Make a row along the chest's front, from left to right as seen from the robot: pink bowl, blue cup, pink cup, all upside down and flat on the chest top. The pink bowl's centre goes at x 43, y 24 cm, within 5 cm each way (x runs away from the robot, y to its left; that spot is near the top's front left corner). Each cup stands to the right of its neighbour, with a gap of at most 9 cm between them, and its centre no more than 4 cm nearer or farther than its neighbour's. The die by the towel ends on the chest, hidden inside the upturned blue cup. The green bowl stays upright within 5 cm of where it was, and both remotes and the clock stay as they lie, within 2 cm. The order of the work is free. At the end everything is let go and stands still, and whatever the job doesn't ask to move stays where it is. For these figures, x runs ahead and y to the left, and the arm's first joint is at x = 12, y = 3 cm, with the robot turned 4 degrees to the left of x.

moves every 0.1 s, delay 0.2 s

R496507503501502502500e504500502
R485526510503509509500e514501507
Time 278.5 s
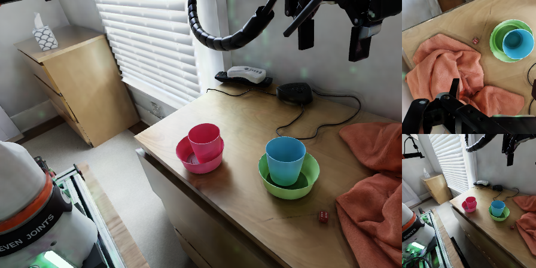C538 R537534330504599485467515593088e423435312

R471550520506518517500e529503514
R461566529508524524500e542507519
R451568536509528528500e548511519
R446562541508530530500e548515516
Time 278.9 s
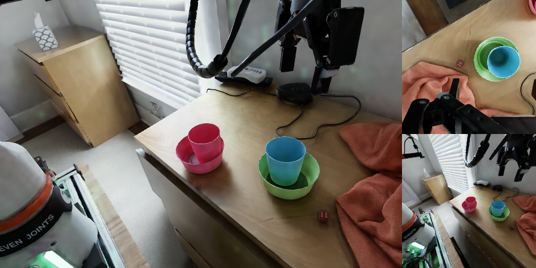C538 R527549336484598492484505599088e431436315

R447551544507530530500e546517513
R454539541506527528500e541518509
R466526533504520522500e531516505
R482512521502512513500e517510503
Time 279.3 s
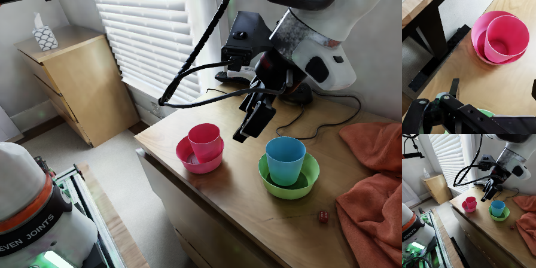C538 R504574353445581519528497596088e450442321

R495501510501504504500e504503501
R500497502
R500498500
hold
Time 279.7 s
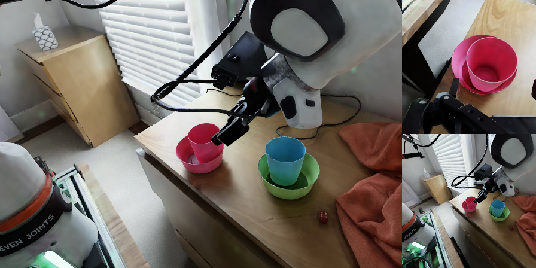C538 R497580360436571530543500590088e458446323

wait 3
R492508503
R484517507
R478525512
R478526513
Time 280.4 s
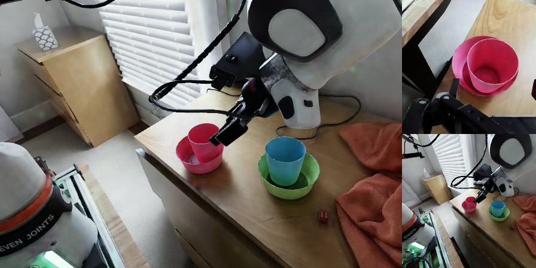C538 R495581361436571530542500591088e458446323

R481523511
R483520509
R491511506500501500460
R498504503500501500460
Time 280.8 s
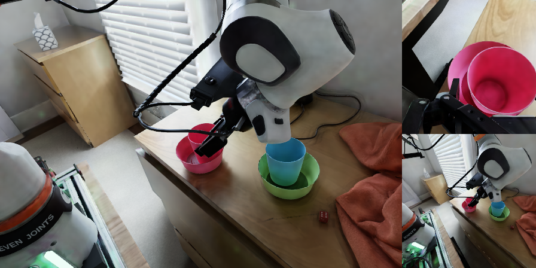C538 R487590365436571529542500591088e459447326

R502499501500501500460
R501499501500500500460
R500484501499500498460
R501470501498500496460
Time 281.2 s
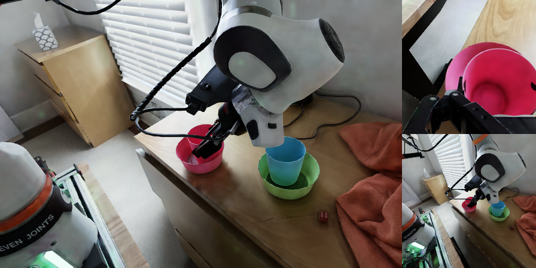C538 R484593366436571530543501590074e459447326

R499458500497500494460
R498460499496500492490
R498480498497500495490
R498496499
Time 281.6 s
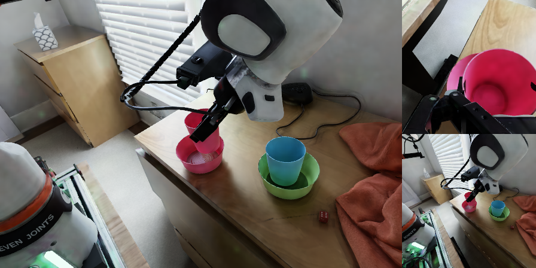C538 R485583367440575528543500590074e449442324

R499506499
R502503500
R501498501
hold
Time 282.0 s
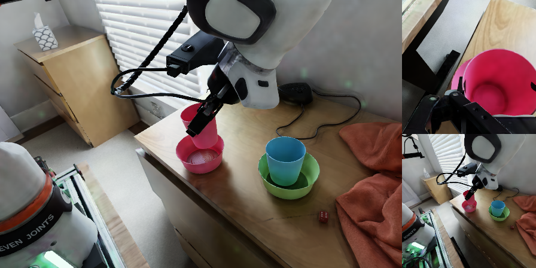C538 R484578366443578526543501590074e443439322

hold
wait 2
R506501510495500496490
R512502520489501492490
R515503530485500488490
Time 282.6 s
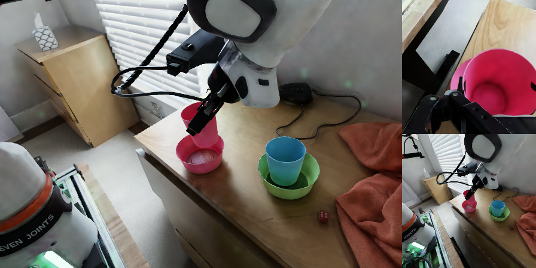C538 R485578367444579526543501590074e442439323

R516504530485500487490
R518505527486501487490
R518506527486501487490
R517508528486501486490
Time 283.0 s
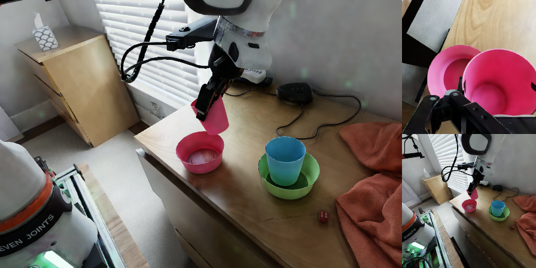C538 R491579378459591509545511588074e440439327

R517508527487501485490
R517509526488501484490
R517510525489501483490
R515512525491500482490
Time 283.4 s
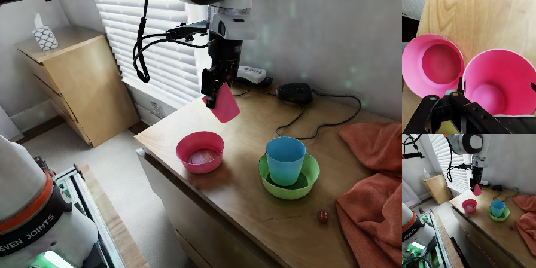C538 R498581390479597492550518585074e443441333

R514512524492500481490
R514513521493501481490
R513514521494501481490
R513516519494501481490
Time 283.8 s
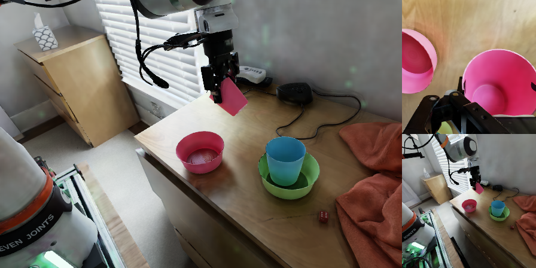C538 R504585400505598480555514582074e445445340

R512517518494500480490
R510518514494500482490
R508516510494501485490
R507513507495501489490
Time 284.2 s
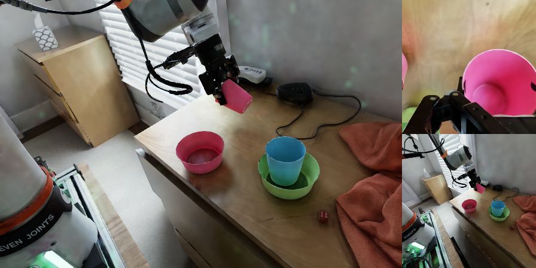C538 R508592407531591471559506581074e446450350

R506507506498500493490
R503507502498500495490
R503507500498500496490
R501509502497500495490
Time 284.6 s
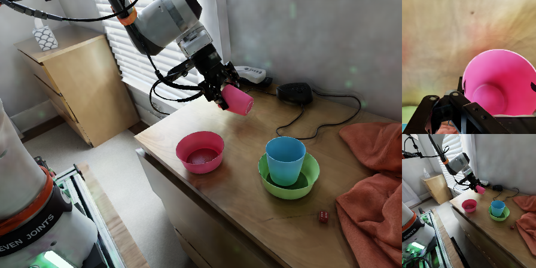C538 R509597410542584466560502580074e446455358

R502509503497500495490
R502507501497500495490
R502508501498500496490
R502506501499500497490
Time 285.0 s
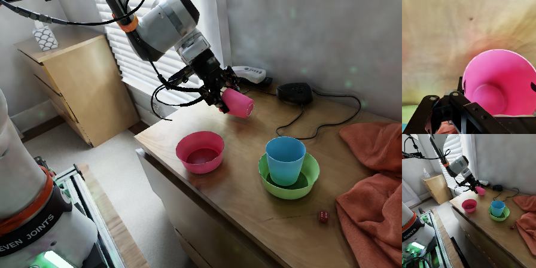C538 R510600410547580463561501579074e446458362

R502502502499500498514
R502501501500500499514
R501501501500500500514
R501501501500500500510
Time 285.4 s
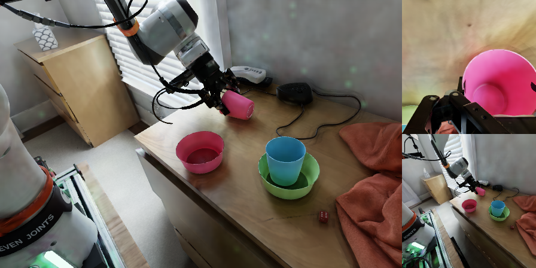C538 R510601410549578461561500579076e446460364

hold
hold
hold
hold
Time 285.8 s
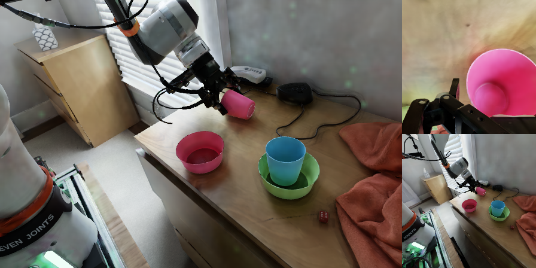C538 R510601410550578461561500579088e446460364

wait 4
R493485503496502499500
R486469507492504498500
R479458505489506497500
R478459496488507497500
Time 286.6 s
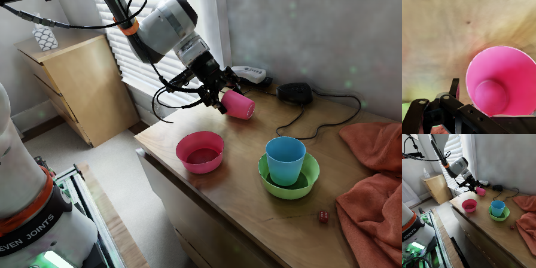C538 R510600410550577459562501578088e446460364

R484472482490506497460
R486479477492505498460
R486486470493505498460
R485488469493505498460
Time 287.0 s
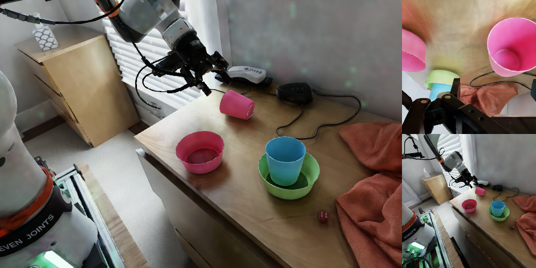C538 R502584409549566443569510571086e439457364

R485494468492504498466
R486498469493504498476
R491500481496502498485
R494501485497502498493
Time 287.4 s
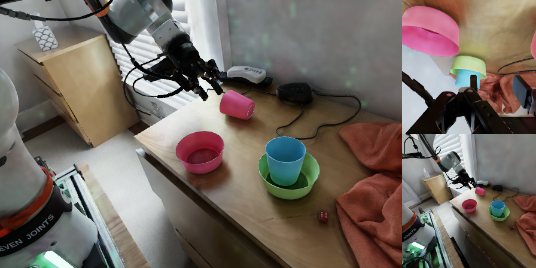C538 R495580395546557431575517564045e437454362

R495502483496503498500
R495504481495503499500
R497504487497502499500
R499503491498501499500
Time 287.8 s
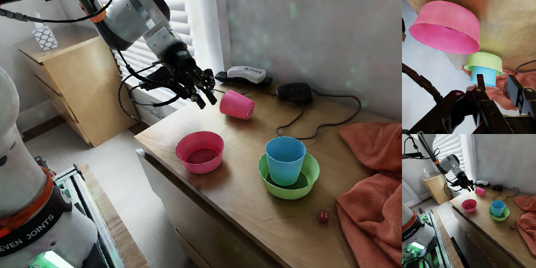C538 R492581387544551426578519560033e436455363

R500504492498501499500
R501505493
R502505494498501499500
R502503495
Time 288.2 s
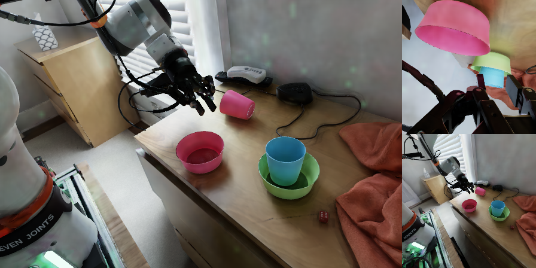C538 R491582383543548424579520558033e437456364

R502504494498501499500
R502503496
R502502498
hold
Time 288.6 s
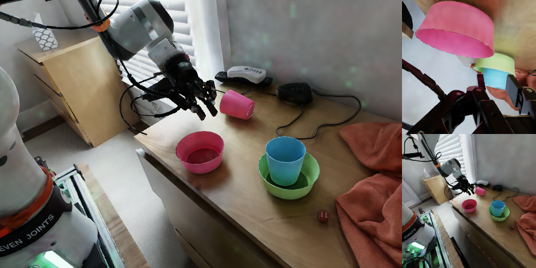C538 R492584381542546422580521556033e438457365

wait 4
R505506492499505500500
R509512485499510500500
R513518481499511500500
R511520482500508500500
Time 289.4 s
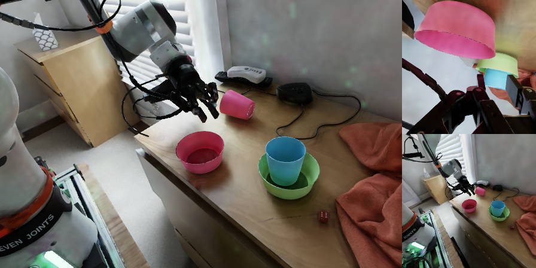C538 R493586378539545420583521552033e439459366

R506517484500504500500
R505515485
R503508492500500500466
R501503498500500500466
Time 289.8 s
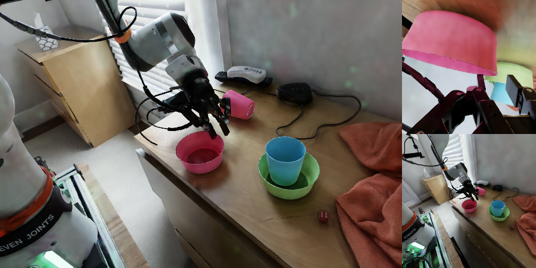C538 R498593370531545416588522543033e444463368

R500499502500500500468
R499499501500500500478e493500503
R499499500500500500487e493500503
hold
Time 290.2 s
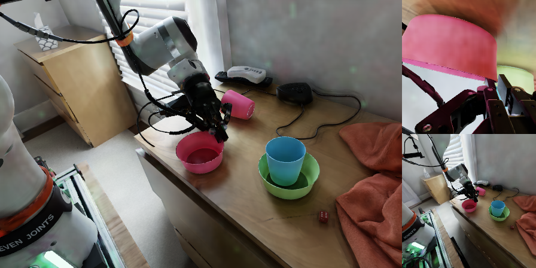C538 R498595369531545416588521543008e445463368

R499487500502501501500
R500474499505502502500
R499464500509502504496
R497464500511502506496
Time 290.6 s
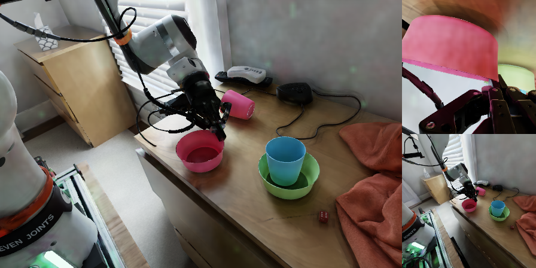C538 R498592369530547417588521543003e443461367

R498482499506501504496
R499497499
R497507501
R499503502
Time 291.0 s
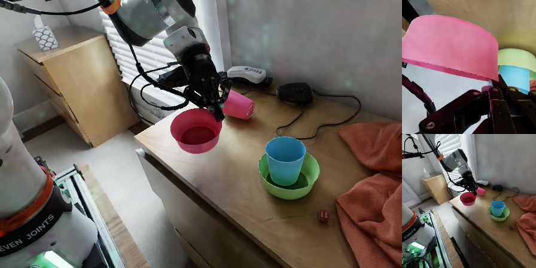C538 R498580369525557422588521543003e440450354

R501498502
hold
hold
hold
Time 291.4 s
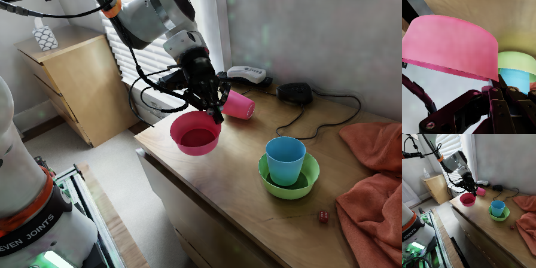C538 R498581369525556421588521543003e440451356

hold
hold
hold
hold
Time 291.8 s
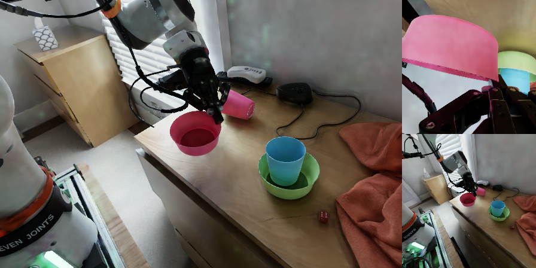C538 R498581369525556421588521543003e440450355

R499494503506501503496
R498488506512501506496
R496487508517501509496
R493494510517501510496
R491504514516501510496
R492504516516501510496
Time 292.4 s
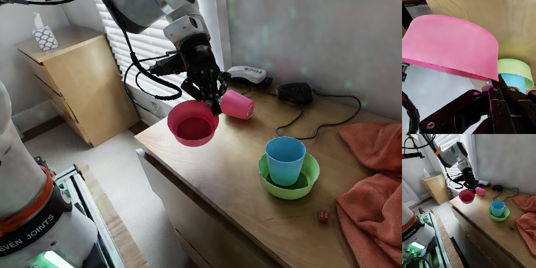C538 R497577373518572433586521546003e438445346

R491503516516502510496
R491502516516502510496
R491504517516501510496
R491504517517501510496
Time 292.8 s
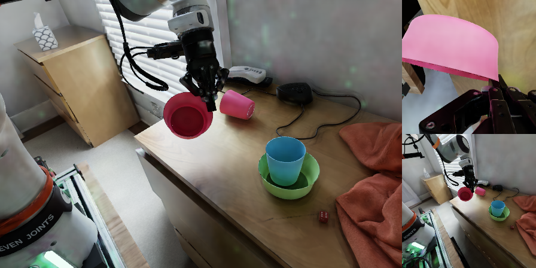C538 R493579380505588452584522549003e436441339

R491504515517501510496
R490503516517501509496
R489504516518501508496
R489503516518501508496
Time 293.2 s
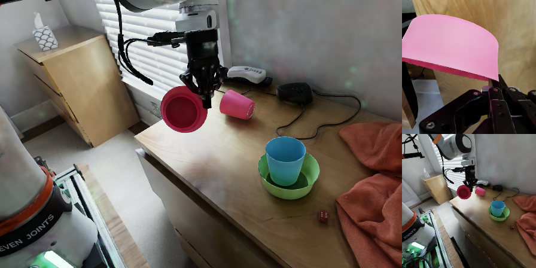C538 R490581387491596475582522553003e436440335

R490503514519501508496
R491503515519501507496
R490503514519501506496
R489503514519501506496
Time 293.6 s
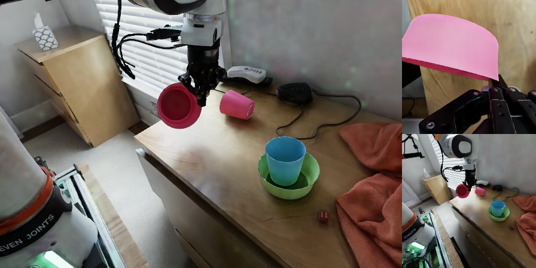C538 R486583394480598501581516557003e435439332

R490502515519501506496
R491502514519501505496
R491503514519501504496
R490504514520501504496
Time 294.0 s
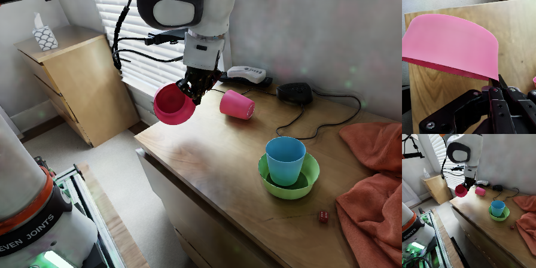C538 R482584400472592528581507559003e436439332

R491503513520501504496
R492503513520501504496
R492503513519501505496
R492504513519501505496
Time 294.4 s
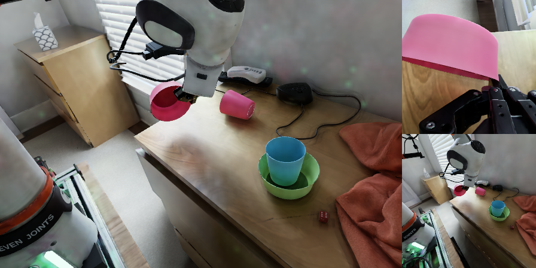C538 R479585406467578553582495558003e439440333

R493506511519501504496
R494508511519501504496
R495511509518501505496
R497513508517501505496
